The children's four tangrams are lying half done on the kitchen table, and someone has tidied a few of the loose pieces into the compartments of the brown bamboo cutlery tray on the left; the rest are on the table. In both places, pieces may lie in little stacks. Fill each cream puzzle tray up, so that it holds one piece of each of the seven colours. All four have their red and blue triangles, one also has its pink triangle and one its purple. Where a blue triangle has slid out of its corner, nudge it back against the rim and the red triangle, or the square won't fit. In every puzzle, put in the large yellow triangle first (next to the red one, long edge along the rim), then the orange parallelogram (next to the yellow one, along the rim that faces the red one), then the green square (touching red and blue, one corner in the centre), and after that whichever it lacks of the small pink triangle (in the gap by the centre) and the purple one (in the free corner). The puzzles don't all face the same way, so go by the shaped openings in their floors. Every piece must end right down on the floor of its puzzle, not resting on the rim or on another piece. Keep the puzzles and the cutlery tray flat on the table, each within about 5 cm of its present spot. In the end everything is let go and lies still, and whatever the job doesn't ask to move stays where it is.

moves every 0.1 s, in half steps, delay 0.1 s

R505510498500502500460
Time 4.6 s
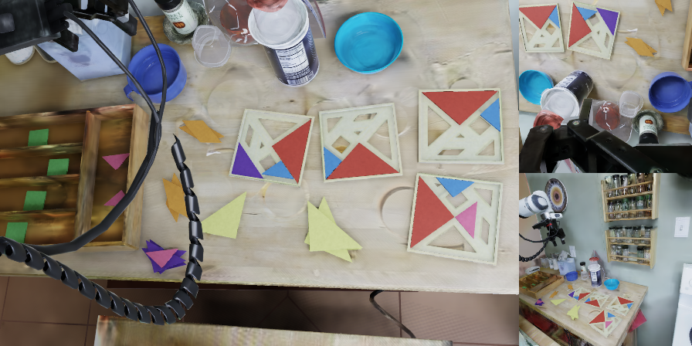C568 R422631339521598504402521502088e439552221

R509520496500504500460
R518542492499510502460
R527558487501514503460
R537576486502522505460
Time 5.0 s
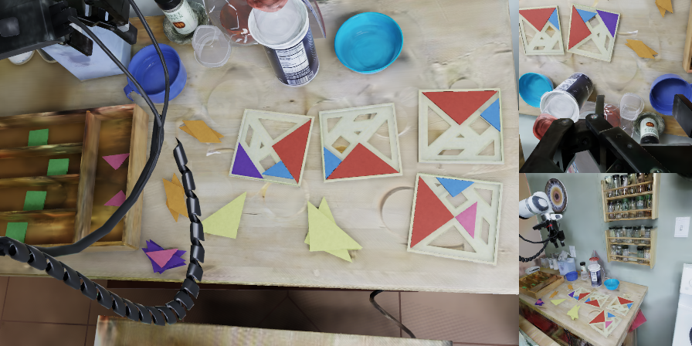C568 R423634338521598503402521504061e439552221

R542586482501528507460
R536576483501526507460
R535576481502528508461
R534578480502532508471
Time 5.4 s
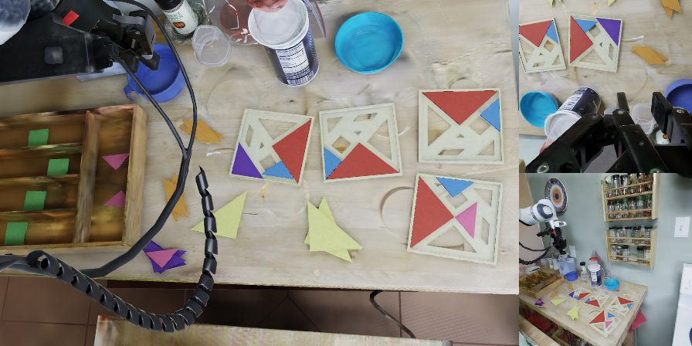C568 R429645337520598500403519514025e439552222

R535580478502534508480
R535586478503538511489
R536588479503542511500
R534578480503538511500
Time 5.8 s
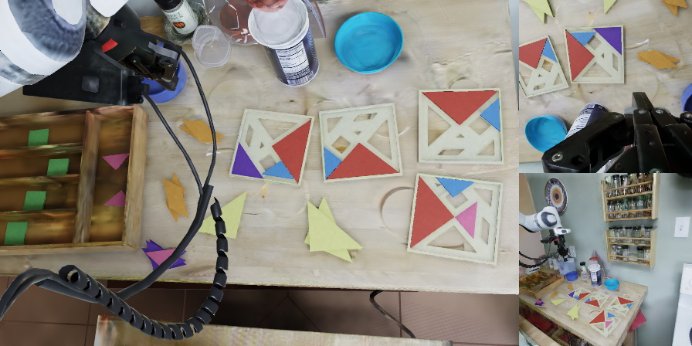C568 R434657335516599498406516530000e440552224

R534580480504540509500
R534582480504542509500
R531574480504538509500
R531578480504538509500
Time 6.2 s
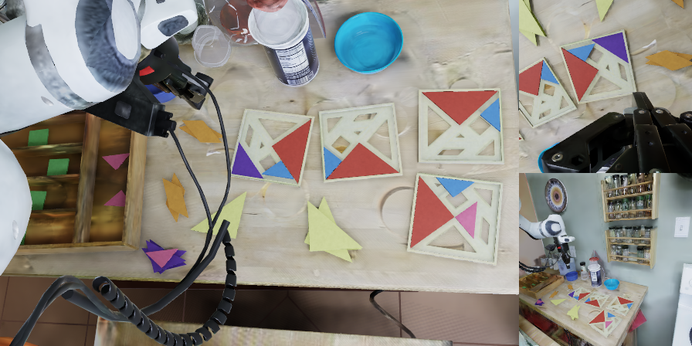C568 R439669332512599496413512547000e441553226

R533580481504540509500
R530574482504538509500
R531580480504538509500
R533582481505538507500
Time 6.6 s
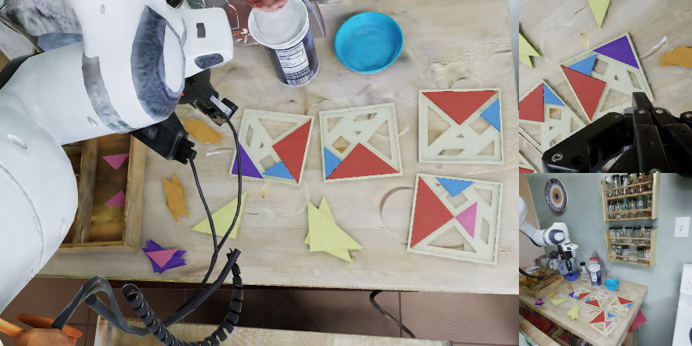C568 R444681330507600496422508562000e443553231

R530576482505534507500
R531578480505534507500
R530576482503532506500
R525560484504526505500
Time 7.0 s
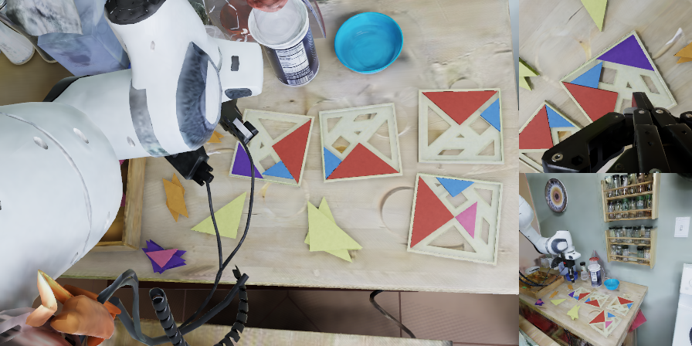C568 R448692328503600497433504574000e445554236

R521554486503522504500
R518546487503520504500
R517542489503518504500
R515530490504514502500
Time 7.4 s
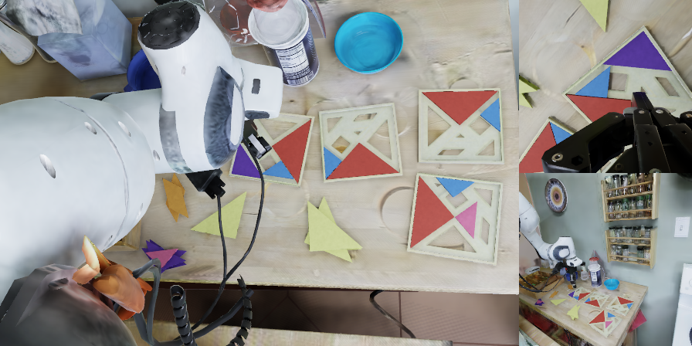C568 R451701327502600498440503580000e447556242

R514526491502512501500
R512522491502510501500
R512520491502508501500
R512520491502508501500
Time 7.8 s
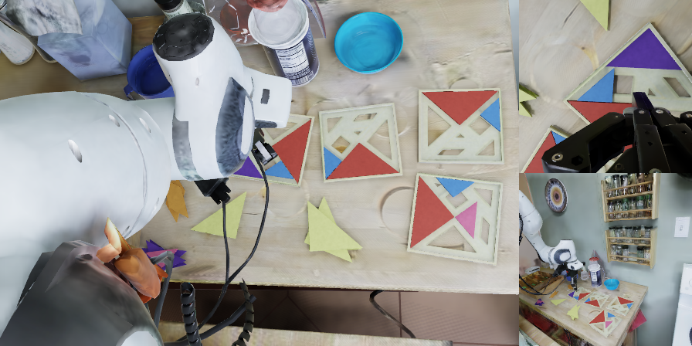C568 R453705326501600499443502582000e448557245

R512516491502508501500
R512516491502508501500
R512516491502508501500
R509514491502506501500
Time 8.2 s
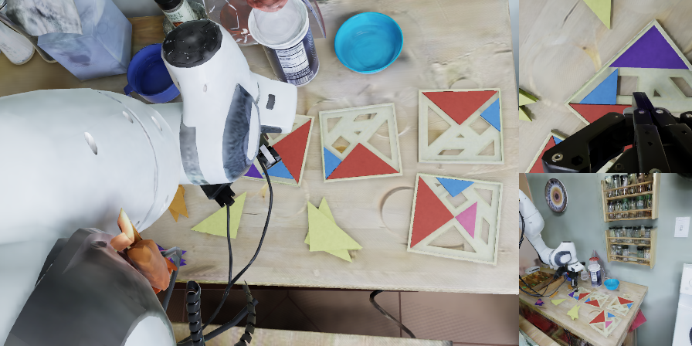C568 R454707326500600499445501583000e448557246

R507510490
R507506492
R506502494
R506500494
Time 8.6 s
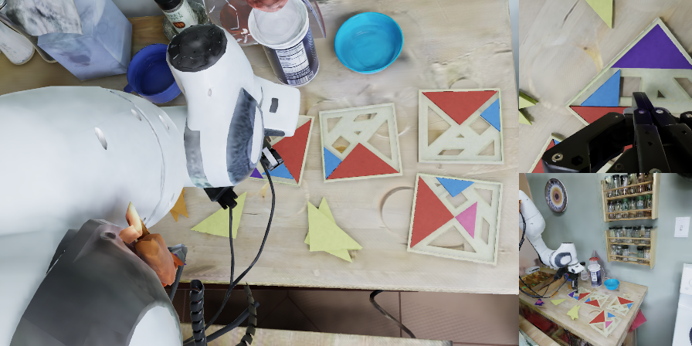C568 R454709325500600499445501584000e449558248

R506500494
R504500493
R503500495
R500498496
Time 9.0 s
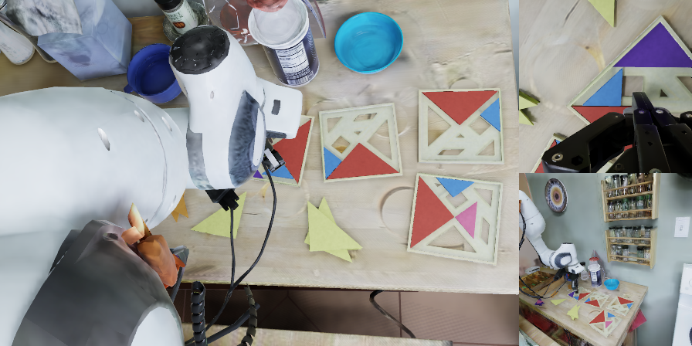C568 R455709325500600500446500584000e449558248

hold
R500496500
R500496500
R500496500
R500496500
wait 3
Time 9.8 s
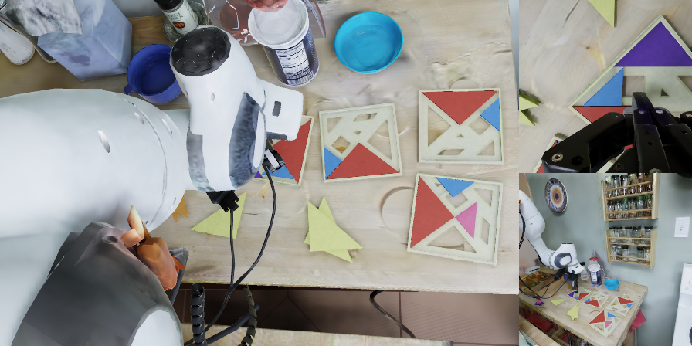C568 R455709325500600500447500585000e449558247

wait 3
R499508497
R497514496
R497514496
R498518499
R499522502500502500500
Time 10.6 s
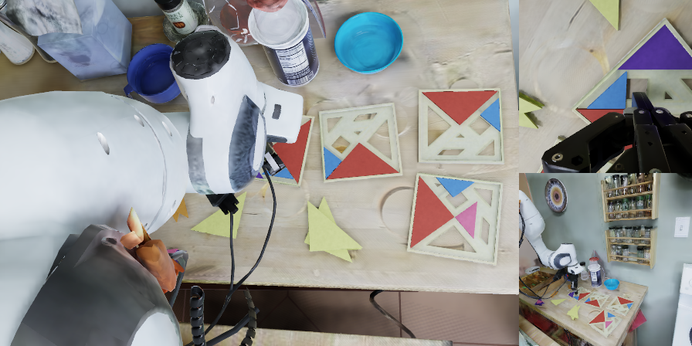C568 R455709324500600499447500585000e449557247

R498524504
R500526504
R499526506
R501522507
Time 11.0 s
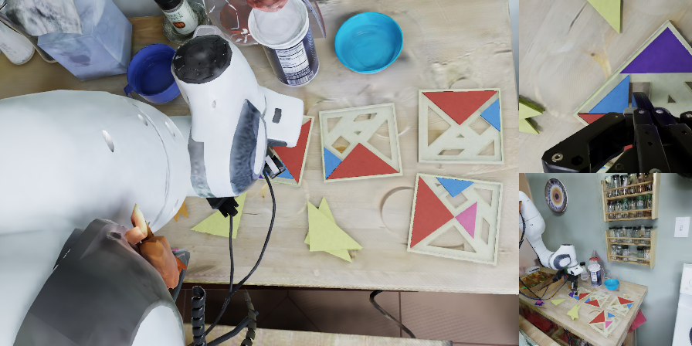C568 R455711323500600499448500585000e449558248

R501520507
R501516507
R501516507
R502514508
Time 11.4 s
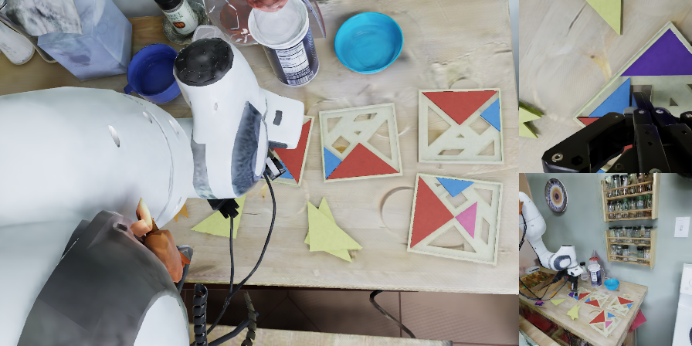C568 R455712323499600499448500585000e449558249

R502516508
R502516508
R501516507
R501516507
R501516507
R501514507
R501514507
R501512507
R501508507
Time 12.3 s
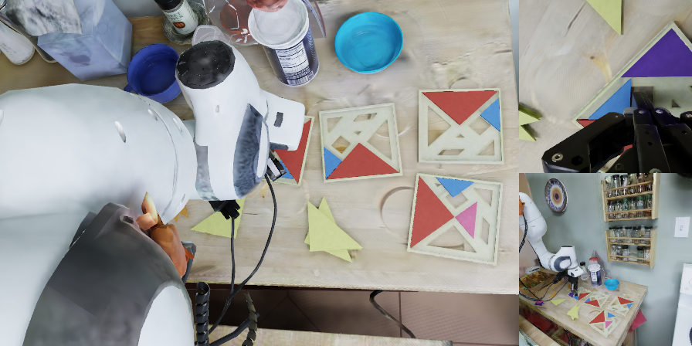C568 R455713323500600500448500585000e450559250

R500504509
R500502509
R502502505
hold
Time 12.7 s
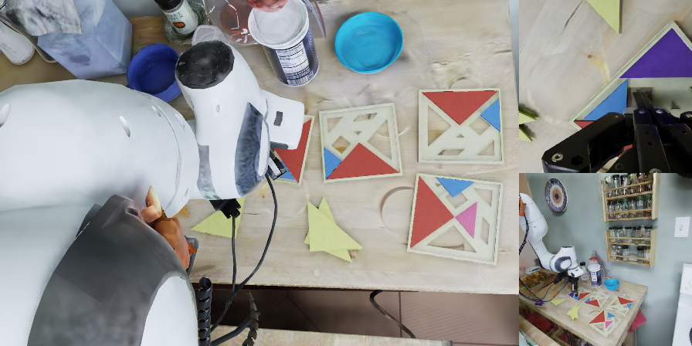C568 R455714324500600500447500585000e450559251

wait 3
R500496500
R502490501
R502492501
R502494501
R501496498
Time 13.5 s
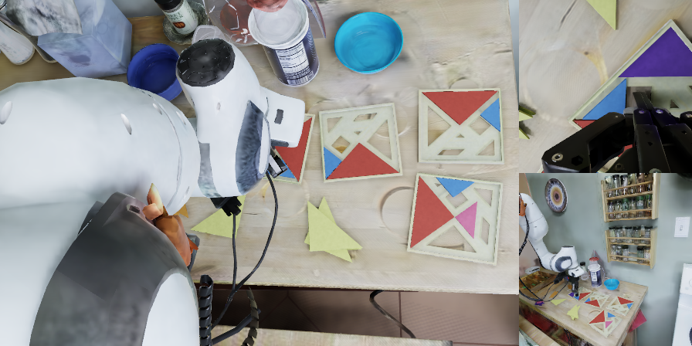C568 R455714325500600500448500585000e450559252

hold
R500498496
R500498496
R500498496
R500498496
R500498496
R500498496
R500498496
R500498496
R499498497
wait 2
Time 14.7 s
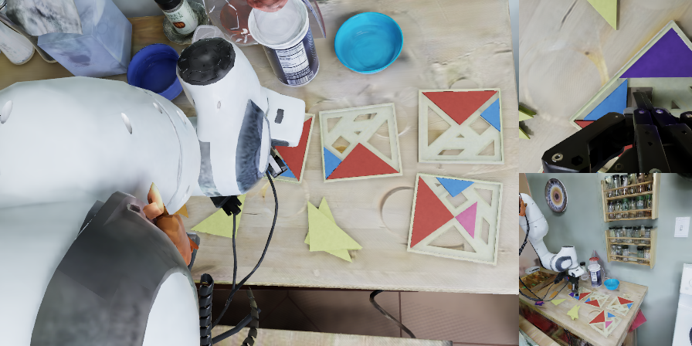C568 R455714324500600499448500585000e450559252

hold
hold
R501496503
R501494503
R501494503
R501494503
R501496503
R502496501
R502496501
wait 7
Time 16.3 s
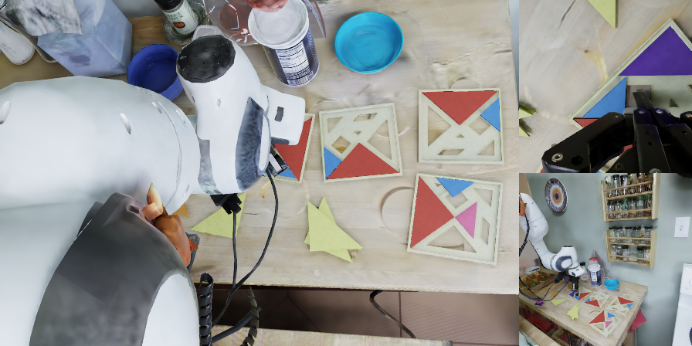C568 R455713325500600499447501585000e450559252

hold
hold
hold
hold
R497502496
R497502496
R497502496
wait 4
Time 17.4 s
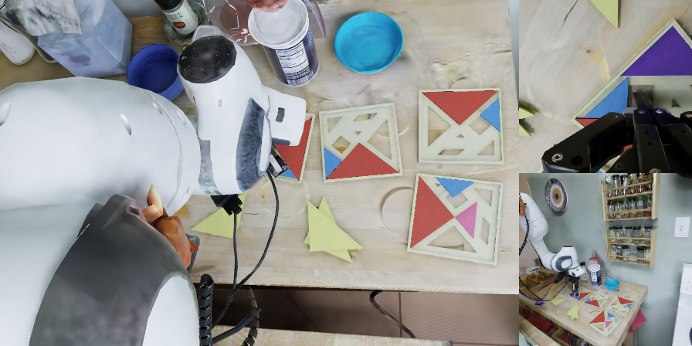C568 R455713324500600499447501585000e450559251

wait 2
R501500498
R503500495
R504500493
R506500494
R507498495
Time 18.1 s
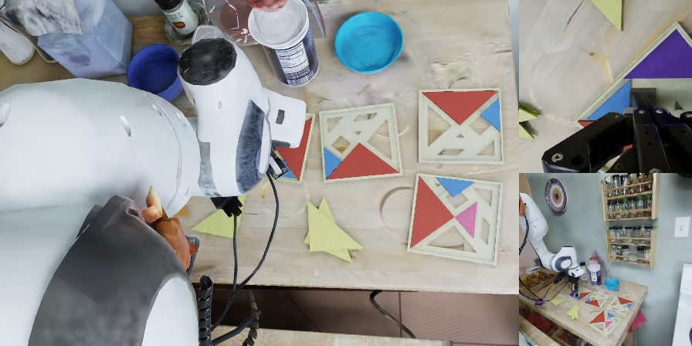C568 R455714323500600499447501585000e450559251

R509498496
R509498496
R509500496
R506500497
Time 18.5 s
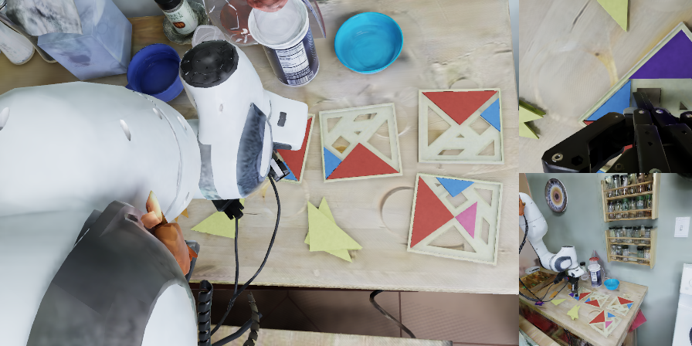C568 R456714322500600498447501585000e450559251

R505500498
R504500502
R505500503
R504500505
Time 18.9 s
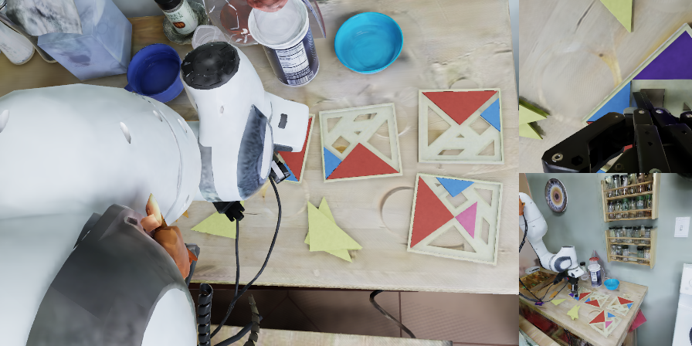C568 R456714322500600498447501585000e450559250

R504500505
hold
hold
hold
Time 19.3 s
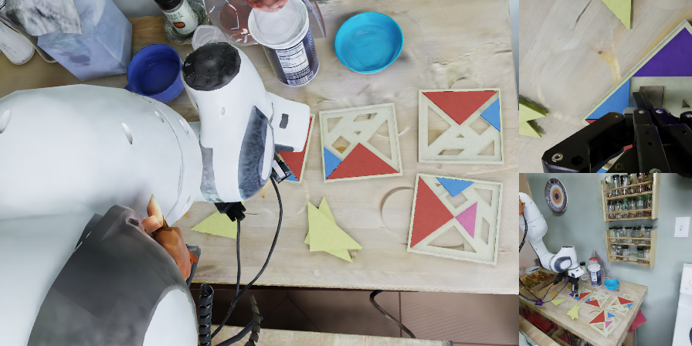C568 R456713322500600499447501585000e450559250

hold
R500496500
R499492502
R499484502
R497476501
R506472497
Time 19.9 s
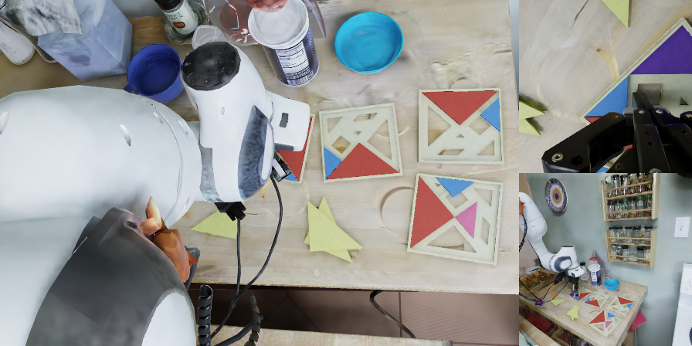C568 R457713323500600500447500585000e450558249

R514468491
R537472481
R558476477
R577482471
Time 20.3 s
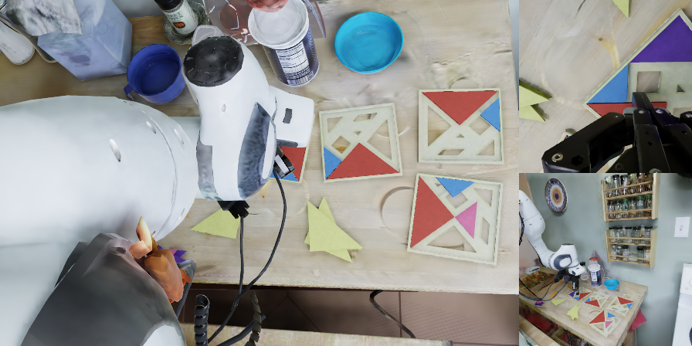C568 R460709323500600502447499585000e450557246

R590488469
R578492469
R577494471495498502500
R579494472495498502500
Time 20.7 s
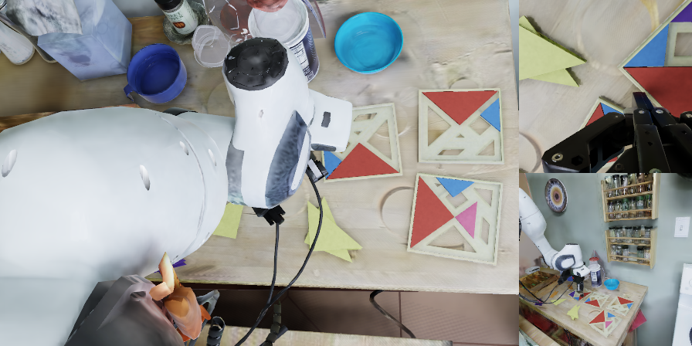C568 R473707320501600502447499585000e452556244

R583494472495498502500
R562494479
R565494481
R569494482
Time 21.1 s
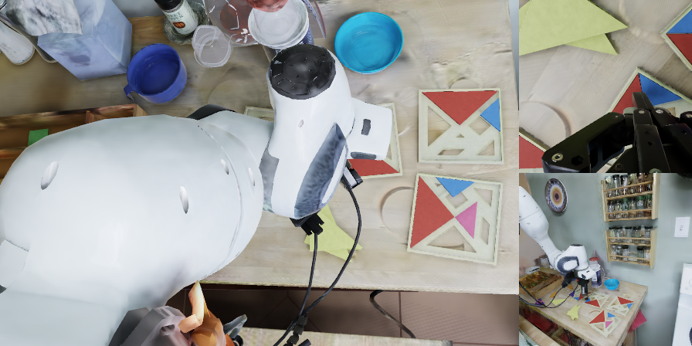C568 R484707316501600501447499585000e455556243

R583496481
R566496488
R568500487495498502500
R572506489494498503500
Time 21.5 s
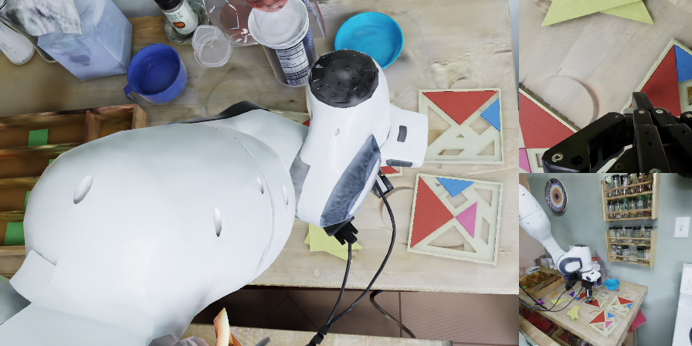C568 R495706312501600502447499585000e457556242

R585510486494498503500
R596514486494500503500
R602518484494500503500
R586518487494500503500
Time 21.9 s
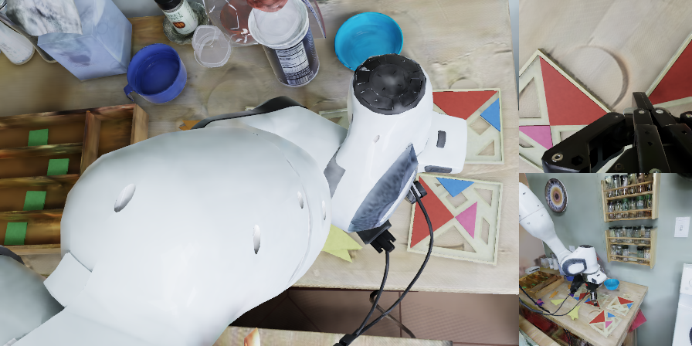C568 R507706309502600502446499584000e460557242

R585520489494498503500
R580520491495498504500
R565518494495498504500
R560516494495500504500
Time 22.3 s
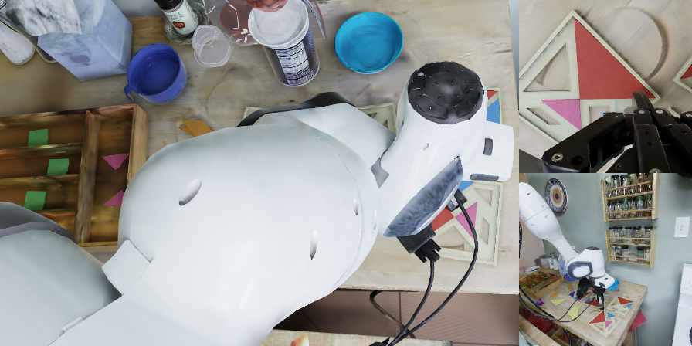C568 R519707306502600502446499584000e464559244

R552516496494500503500
R549514497494500503500
R537514499494500503500
R534514500495500504500
